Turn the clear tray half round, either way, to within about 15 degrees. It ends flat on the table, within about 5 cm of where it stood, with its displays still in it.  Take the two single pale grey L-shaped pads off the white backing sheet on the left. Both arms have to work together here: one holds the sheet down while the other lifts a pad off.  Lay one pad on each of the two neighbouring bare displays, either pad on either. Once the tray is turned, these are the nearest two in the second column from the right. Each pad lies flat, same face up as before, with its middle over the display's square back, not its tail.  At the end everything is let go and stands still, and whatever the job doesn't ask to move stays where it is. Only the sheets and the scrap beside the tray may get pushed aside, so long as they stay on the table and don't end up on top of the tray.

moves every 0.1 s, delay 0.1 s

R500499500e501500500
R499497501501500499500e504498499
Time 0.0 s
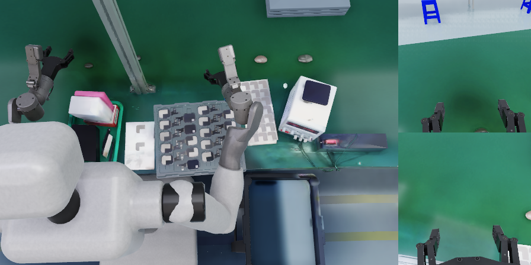C574 R514762381478559577596498529072e515752257 L377765402513529595599499487072e368758260

R497495502502499498500e508497497
R494494502503498498500e512495495
R493493502503497497500e515493494
R491493501503497497500e518491493
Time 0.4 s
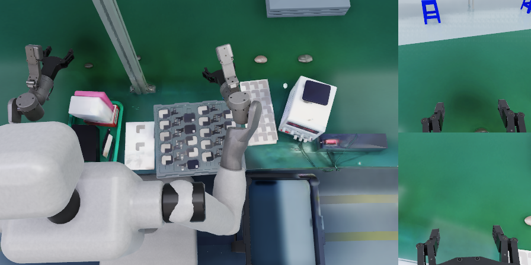C574 R512759382478557579595495530072e519750255 L377765402513529595599499487072e368758260

R488493500503497498500e520489492
R486495498503497498500e522487491
R484496497502497498500e524485491
R482500494e526482492
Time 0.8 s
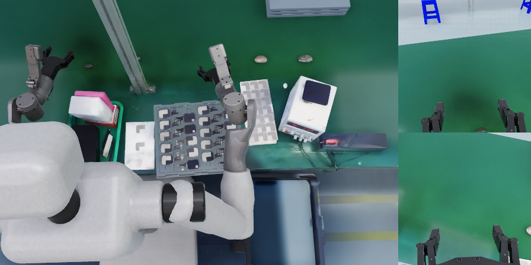C574 R507756382476554581594492533072e527746253 L377765402513529595599499487072e368758260

R480503492500498500500e526480492
R480508488498498500500e526479493
R481513484496499501500e525477494
R482517481494500501500e525476496
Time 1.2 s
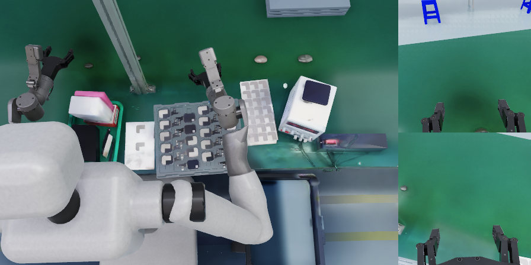C574 R498758378474554580594494534072e538736250 L377765402513529595599499487072e368758260

R485522477491501501500e524474497
R487526473490502501500e523474499
R491529469488503500500e521473499
R494532465486503499500e519474501
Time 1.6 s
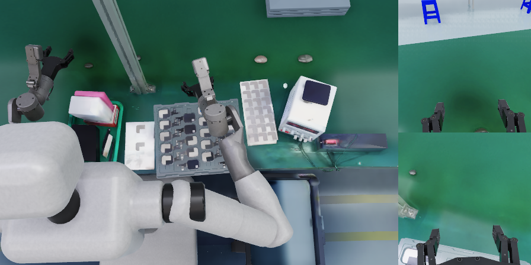C574 R494768368476565572595501530072e548726249 L377765402513529595599499487072e368758260

R497532463486503498500e517474503
R500532460486504497500e515475503
R503530459485504496500e513477504
R505528459486503496500e511479505
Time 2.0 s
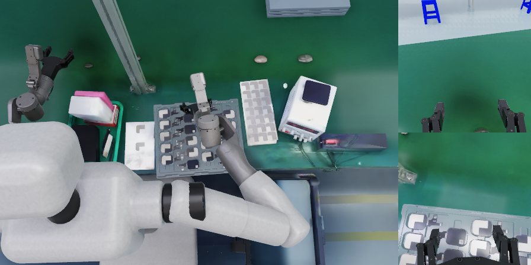C574 R494781352483580558597503523072e554716251 L377765402513529595599499487072e368758260

R507524462487503496500e509481504
R507521465488503496500e507484505
R506514472491502496500e506487504
R504510478493501497500e504491503
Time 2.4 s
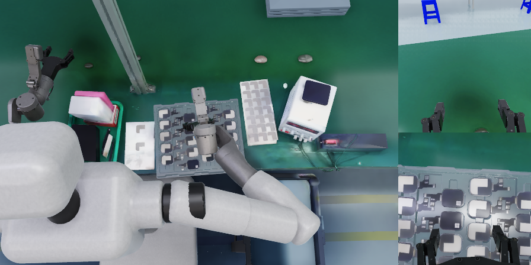C574 R497790338491589544598501518072e557710252 L377765402513529595599499487072e368758260

R503506487496501498500e502495502
R501503495e501497501
hold
hold
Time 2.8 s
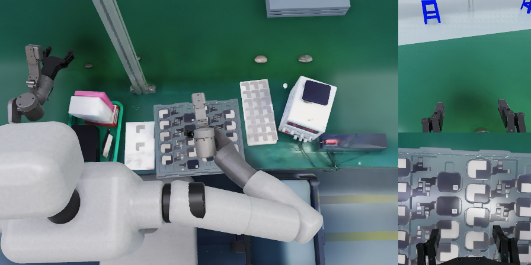C574 R498791334493591541598500517072e558708253 L377765402513529595599499487072e368758260

hold
hold
R500501500498499500500
R500504500496498500500
R501510500492496498485
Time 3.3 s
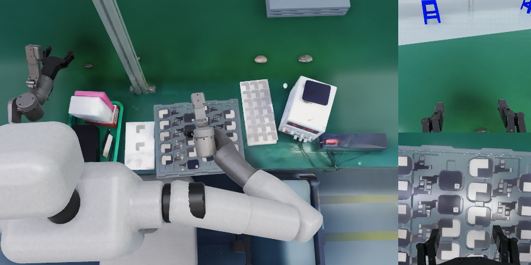C574 R498792334492592539598500519072e558710254 L377765402513529595599499487072e368758260

R500515500488495497485
R499518503486493496475
R498520504484492496482
R498518505486491497482e491515536
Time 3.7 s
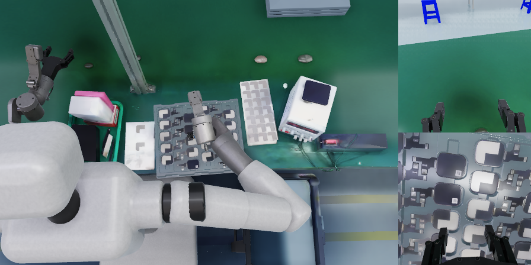C574 R498800331496599515596500529043e554719262 L377765402513529595599499487072e368758260

R499515506490490497490e496503536
R502511505493491496490
R500509504494493497494
R500506502496495498500
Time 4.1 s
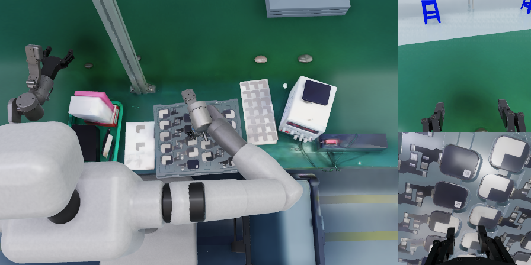C574 R497805332498600503592501540031e551721273 L377765402513529595599499487072e368758260

R503503503498497498500
R502502501
hold
Re501496504
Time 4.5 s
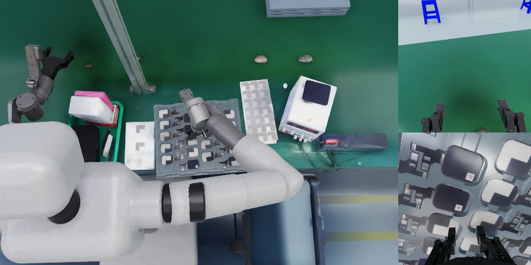C574 R498807333500600500590500543029e552719278 L377765402513529595599499487072e368758260

Re501496504
R501499502
R500500501
hold
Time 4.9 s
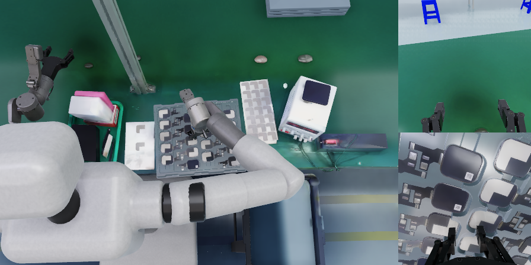C574 R498807333500600500590500543029e552718279 L377765402513529595599499487072e368758260

hold
hold
hold
hold
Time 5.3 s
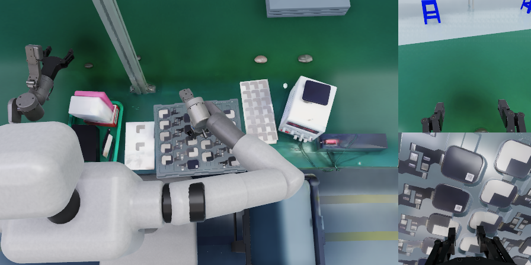C574 R498807333500600500590500543029e552718279 L377765402513529595599499487072e368758260

R500503499
R500505499
R499505499
R499505498e502491509
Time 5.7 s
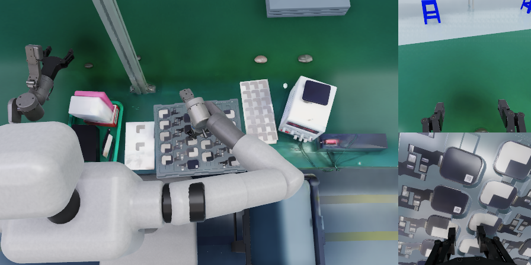C574 R498808333500600500590500543029e552718280 L377765402513529595599499487072e368758260

R499505498e503488511
R503503502
R501503501
R500503500
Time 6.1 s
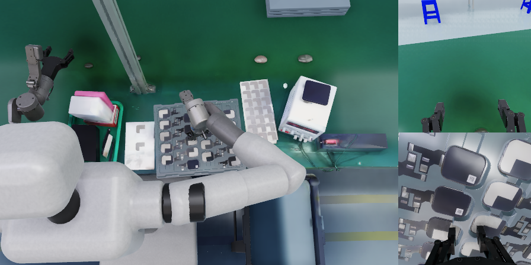C574 R498810333500600500590500543029e552715282 L377765402513529595599499487072e368758260

R499503500e501492508
R500503500e502490510
R500500500
hold
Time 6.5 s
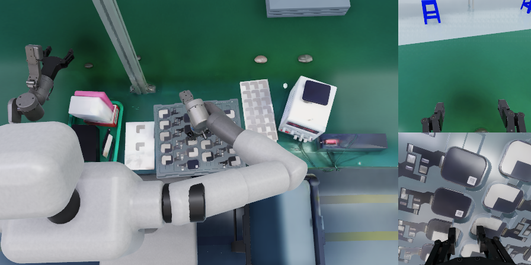C574 R497810333500600500590500543028e553713284 L377765402513529595599499487072e368758260

hold
hold
R500500500500506500492
R500500500500512500492
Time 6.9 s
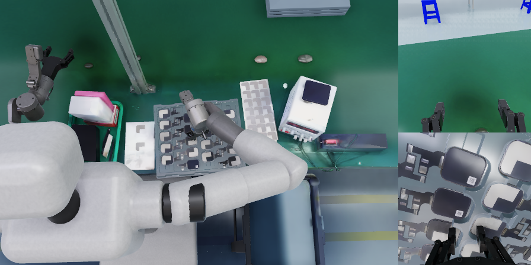C574 R497810333500600500592500540026e553713284 L377765402513529595599499487072e368758260

R500501499500513500489
R500502499500513500493
R500502499500513500491
R500501500500512500494
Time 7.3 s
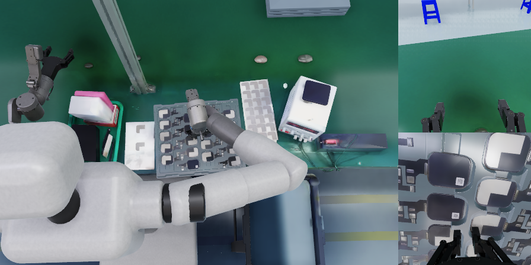C574 R497811333500600500598500521013e553714284 L377765402513529595599499487072e368758260

R500501500500509500488
R500501500500507500491
R500500500500504500493
R500500500500501500493e501496503
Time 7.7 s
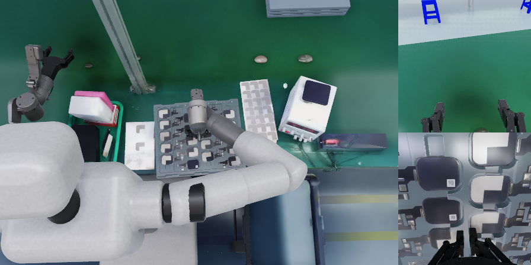C574 R497811333500600500599500510008e553714284 L377765402513529595599499487072e368758260

R500500500500500500493e501496503
hold
hold
hold
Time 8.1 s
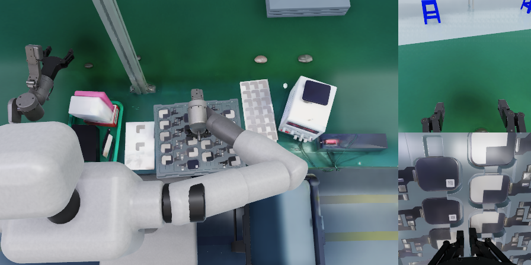C574 R497811333500600500599500510008e553713284 L377765402513529595599499487072e368758260

R500497500
R500494500
R500489501500499501493
R500485503500497501493
R500484503501491500493
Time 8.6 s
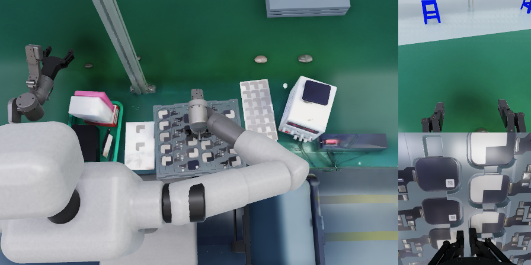C574 R497808332499600499599501512008e554711284 L377765402513529595599499487072e368758260

R499485503501486500493
R499491503501482500493
R500496503501478500493
R499498501500473500493
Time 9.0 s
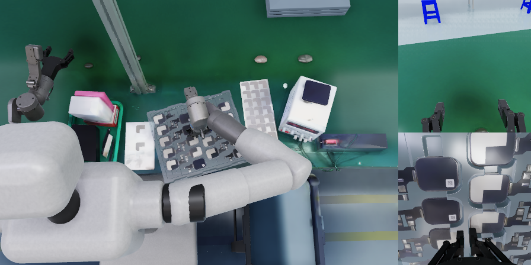C574 R498804332500600499592500539008e554709285 L377765402513529595599499487072e368758260

R499498501500471500493e500491509
R499498502500469501494e501476519
R501497502500467500494
R502496502500464499493
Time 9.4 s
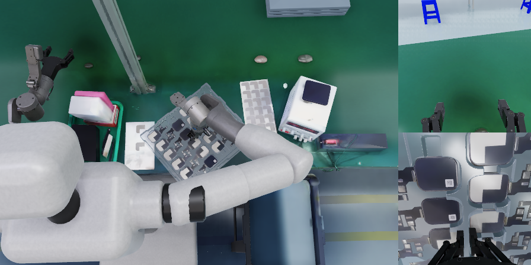C574 R497805333499600500568501574008e554704289 L377765402513529595599499487072e368758260

R501497500500461499493e498472521
R502498500500459499493e497471521
R503497501500459499493
R502496502500463499493
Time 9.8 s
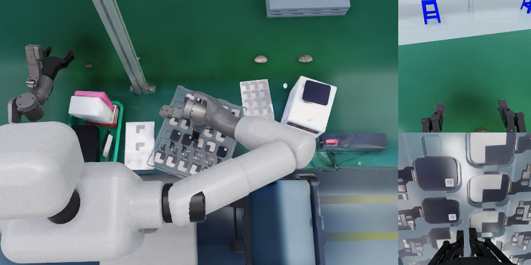C574 R497805332500600499518501598008e553695296 L377765402513529595599499487072e368758260

R500497502500465500493
R500498501500466500493
R502498501500466499493
R501498501500466499493
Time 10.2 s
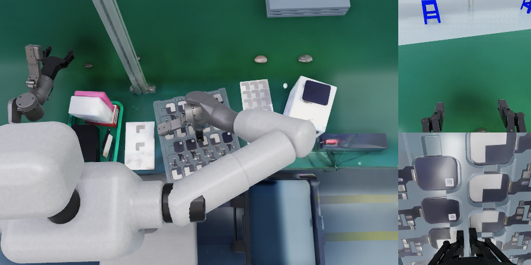C574 R497804332500600499466501594008e552689300 L377765402513529595599499487072e368758260

R501499502500466500493
R501499502500466500493
R502499501501467500494e500500500
R501499501501468500494e501502498
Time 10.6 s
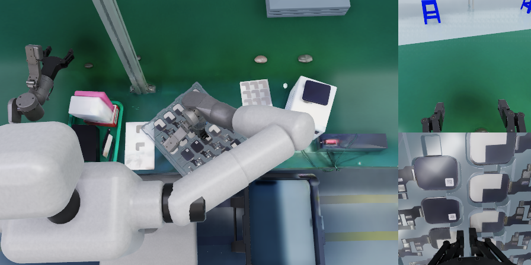C574 R498804333501600500423500564008e550686302 L377765402513529595599499487072e368758260

R500499499499469500494
R499499499499470500494
R500499502501472500494
R500499502501475500494e501504498
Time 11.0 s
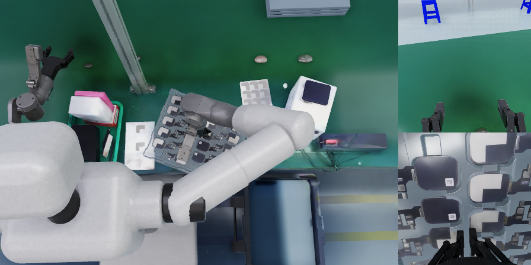C574 R497804333500600500403500524008e550686303 L377765402513529595599499487072e368758260

R500499501500476500494e502506497
R500504499499481500494
R500508500500486500494
R500510500500491500494
